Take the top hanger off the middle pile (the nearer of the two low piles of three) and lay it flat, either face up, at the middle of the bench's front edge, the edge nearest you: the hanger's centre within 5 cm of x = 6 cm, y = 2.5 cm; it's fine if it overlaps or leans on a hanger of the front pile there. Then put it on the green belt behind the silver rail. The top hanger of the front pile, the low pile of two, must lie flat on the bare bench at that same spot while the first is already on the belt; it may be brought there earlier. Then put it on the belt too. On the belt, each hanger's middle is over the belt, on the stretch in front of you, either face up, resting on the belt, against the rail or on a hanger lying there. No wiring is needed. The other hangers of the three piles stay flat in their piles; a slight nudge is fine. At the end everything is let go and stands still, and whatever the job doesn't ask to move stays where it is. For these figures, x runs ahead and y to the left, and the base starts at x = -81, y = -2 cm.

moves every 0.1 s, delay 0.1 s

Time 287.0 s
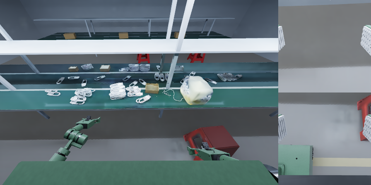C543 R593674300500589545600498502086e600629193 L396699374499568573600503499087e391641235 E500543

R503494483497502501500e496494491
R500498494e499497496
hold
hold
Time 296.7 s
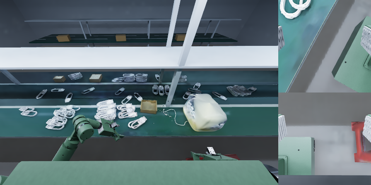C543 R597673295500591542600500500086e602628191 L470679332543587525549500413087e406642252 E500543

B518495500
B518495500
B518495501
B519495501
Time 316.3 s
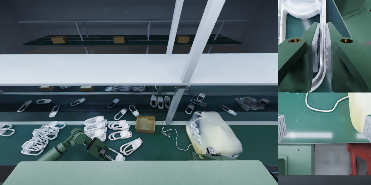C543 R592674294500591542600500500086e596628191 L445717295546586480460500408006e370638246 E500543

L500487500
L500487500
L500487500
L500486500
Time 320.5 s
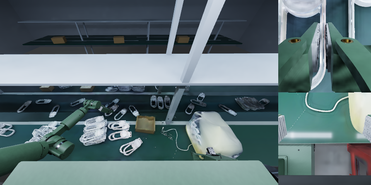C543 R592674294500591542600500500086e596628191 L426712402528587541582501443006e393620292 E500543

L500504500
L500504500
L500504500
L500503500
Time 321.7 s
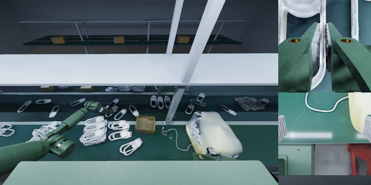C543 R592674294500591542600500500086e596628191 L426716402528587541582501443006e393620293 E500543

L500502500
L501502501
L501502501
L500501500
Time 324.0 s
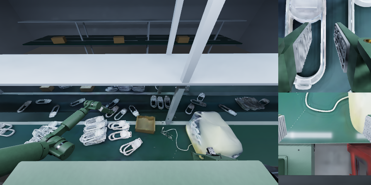C543 R592674294500591542600500500086e596628191 L427713402528586542582501443028e393621291 E500543

L503500498e500502498
L511499492500502500500e502507493
L521498483499503501500e505512487
L529496476499503501500e508516482
L534493471500503501500e510519476
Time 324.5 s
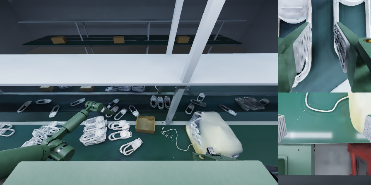C543 R592674294500591542600500500086e596628191 L433711397528587541581502441028e394625287 E500543

L534489467e511520473
L532485465e511519472
L528482466e511517472
L523481469500498499500e511514474
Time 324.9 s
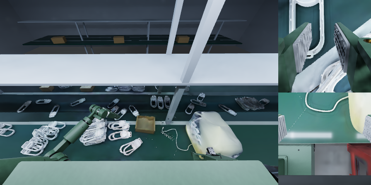C543 R592674294500591542600500500086e596628191 L447705383528587540580502440028e399633276 E500543

L517482474501497499500e509512476
L511486480501497499500e506509481
L506492488e504505488
L502497496e502502496
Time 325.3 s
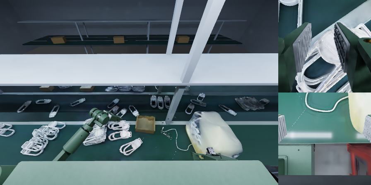C543 R592674294500591542600500500086e596628191 L453698373527587542582502443028e402637267 E500543

hold
hold
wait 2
L503504492500501500500e499503494
L512514471500505502500e498508480
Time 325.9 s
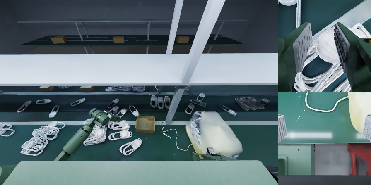C543 R592674294500591542600500500086e596628191 L454698371527587542582502443028e403638265 E500543

L525523444500509504500e498513463
L536525422499512503500e498514450
L544521408499514501500e498512442
L547512403499514499500e498508439
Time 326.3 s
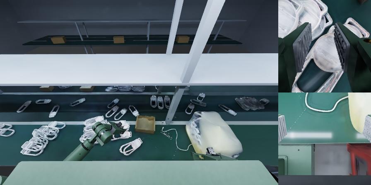C543 R592674294500591542600500500086e596628191 L467706345530588538572505431028e402643249 E500543

L544502408498511497500e498503444
L535496426497508496500e499499455
L520496455498505497500e499498472
L507498484e499499489
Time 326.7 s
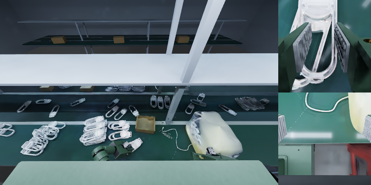C543 R592674294500591542600500500086e596628191 L484707311539587531561501421028e402644228 E500543

L501500497
hold
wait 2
L501503501
L502506501
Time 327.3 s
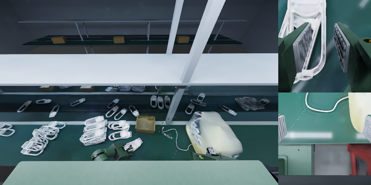C543 R592674294500591542600500500086e596628191 L485707308540587530560500420028e402644226 E500543

L502507501
L502506501e508499493
L502505501e510498492
L502505500
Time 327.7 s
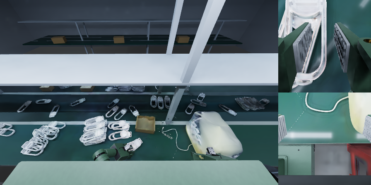C543 R592674294500591542600500500086e596628191 L486709309540587530560500420028e404644225 E500543

L501505501
L501504501
L501503501
L501503500e507498494
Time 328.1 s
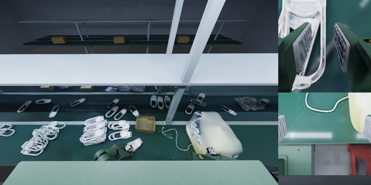C543 R592674294500591542600500500086e596628191 L486711309540587530560500420028e405643224 E500543

L501503500e508498493
L501503500
L500502501
L501502500
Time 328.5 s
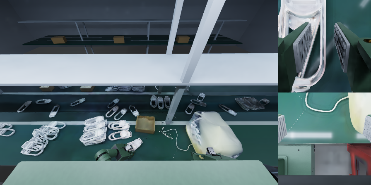C543 R592674294500591542600500500086e596628191 L487712309540587530560500420028e407643223 E500543

L501503500
L500503501
L500502501500500499500
L501502500e504499496
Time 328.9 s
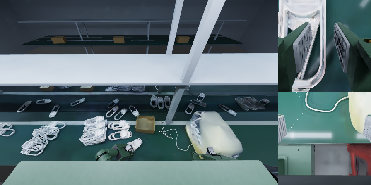C543 R592674294500591542600500500086e596628191 L487713310540587530560500420028e407643223 E500543

L501503500e506499496
L501502500
L500502500
L501502500
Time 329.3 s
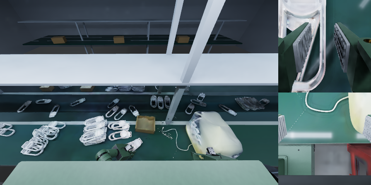C543 R592674294500591542600500500086e596628191 L487714310540586530560500420028e408643222 E500543

hold
hold
hold
hold
L500500500500501500471
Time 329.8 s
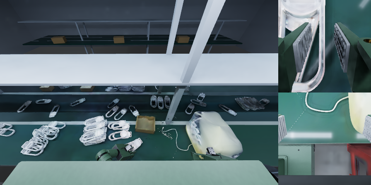C543 R592674294500591542600500500086e596628191 L488714310540586530560500420028e408643222 E500543

L500500500500501500471
L499500500500500500483
L500500500500500500494
L500500500500500500494
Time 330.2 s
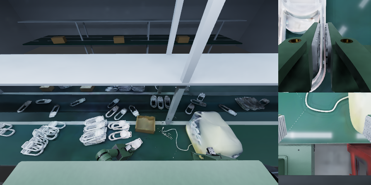C543 R592674294500591542600500500086e596628191 L488714310541586530560500420006e408643223 E500543

L500500500500500500494
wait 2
L499495500
L499489500
L500486501
L500490501500501501494
L500497500
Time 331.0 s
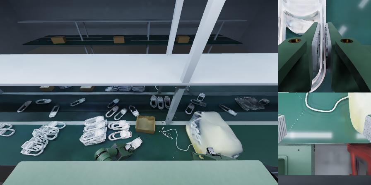C543 R592674294500591542600500500086e596628191 L487710310540587530560500420006e408643223 E500543

L501499501
hold
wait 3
L493501498499502500494e495501500
L477501493498507501494e482502502
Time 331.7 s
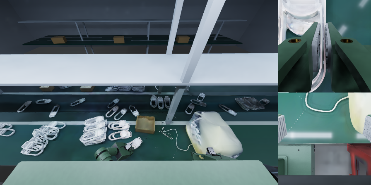C543 R592674294500591542600500500086e596628191 L487709310540587529559500419006e407643224 E500543

L462496489498514501494e469503504
L456488487499519500494e461501506
L459481488501520499494e460500508
L468478490502518498494e466498507
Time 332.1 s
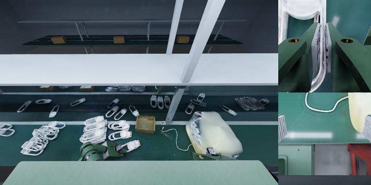C543 R592674294500591542600500500086e596628191 L471706304545588517538498407006e396644225 E500543

L480484493502512499494e479498505
L492494498501504500494e492499502
hold
hold
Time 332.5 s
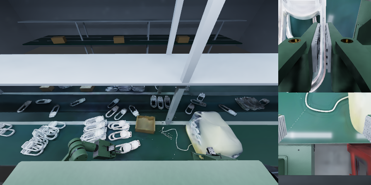C543 R592674294500591542600500500086e596628191 L464701301548587512524500403006e387643227 E500543

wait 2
L500502499500503500494e497500502
L497508495500509501494e491499509
L492514490500516502494e485498515
L487518488500522502494e480497521
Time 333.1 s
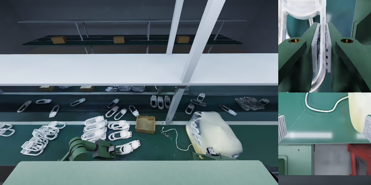C543 R592674294500591542600500500086e596628191 L463703299549587506513500401006e384643230 E500543

L482518489500524501494e476495526
L477516491500524500494e475493527
L475512494500521499494e476491526
L476507498500517499494e479491523
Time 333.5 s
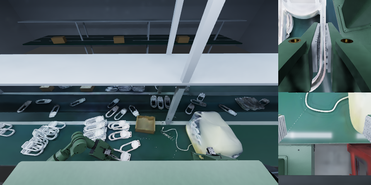C543 R592674294500591542600500500086e596628191 L455710294548587488477500403006e375640241 E500543

L480504500500513499494e485492519
L488502501499507499494e491495512
L495500501e497498505
hold
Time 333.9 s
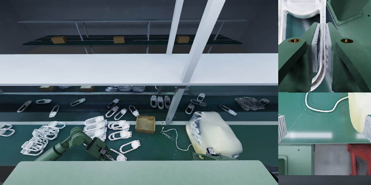C543 R592674294500591542600500500086e596628191 L448712294546586480461499408006e368638247 E500543

hold
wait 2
L500503500
L500504500
L500504500
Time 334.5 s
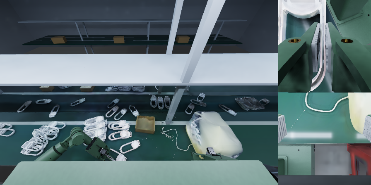C543 R592674294500591542600500500086e596628191 L448712294546586480461499408006e368637248 E500543

L500504500
L500504500
L500503500
L500503500
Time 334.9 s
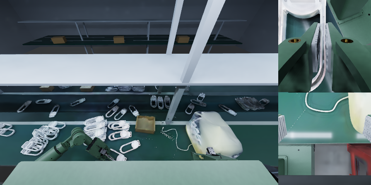C543 R592674294500591542600500500086e596628191 L448714294546586480461499408006e369638247 E500543

L500503500
L500502499501501500494
L500502499
L500503500
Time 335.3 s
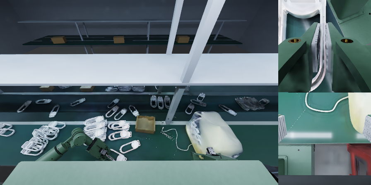C543 R592674294500591542600500500086e596628191 L448715294546586480460500408006e369638247 E500543

L500503500
L500502500
L500502500
L500503500
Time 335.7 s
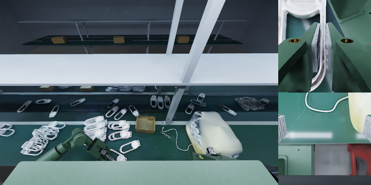C543 R592674294500591542600500500086e596628191 L448716294546586480460500408006e369638247 E500543

L500503500
L500502500
hold
hold
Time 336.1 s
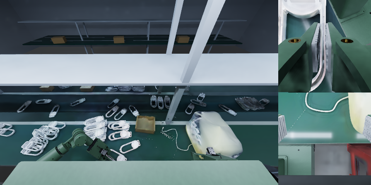C543 R592674294500591542600500500086e596628191 L448717294546586480460500408006e369638247 E500543

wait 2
L500500500500500500524
L500500500500500500524
L500500500500500500521
L500500500500500500505
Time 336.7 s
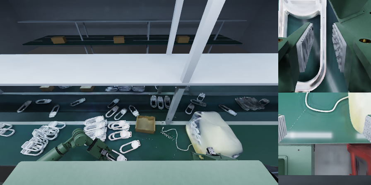C543 R592674294500591542600500500086e596628191 L448717294546586480460500408026e369638247 E500543

hold
L500500500
hold
L501494499
L501488499
L500487500499499499500
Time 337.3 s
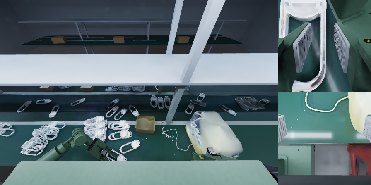C543 R592674294500591542600500500086e596628191 L448715294546586480460500408028e369638247 E500543

L500491500
L500497500
hold
hold
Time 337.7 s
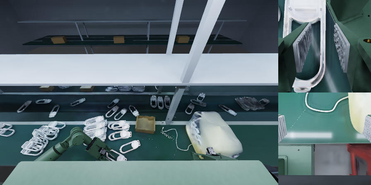C543 R592674294500591542600500500086e596628191 L448712294547586480461500408028e368637247 E500543

hold
L500502500
L500504500
L499504500
L499504500501501501500
L500504500
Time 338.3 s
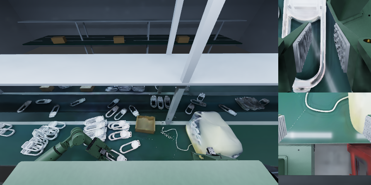C543 R592674294500591542600500500086e596628191 L448714294547586480461500408028e368637247 E500543

L500504500
L500503500
L500503499
L500503499
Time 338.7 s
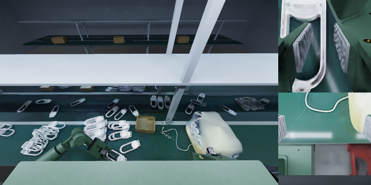C543 R592674294500591542600500500086e596628191 L448715294546586480460500408028e369638247 E500543

L500502500
L500502500
L500503500
L499503500
